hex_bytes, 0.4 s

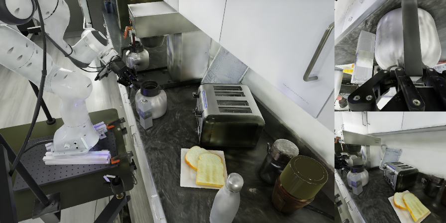R -156 596 902, 66 69 -28, 40 0 92, 29. Camera 737, 0 65 76, 100 0 0

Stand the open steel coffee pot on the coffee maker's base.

7FE8C28107A38A97AEAAD
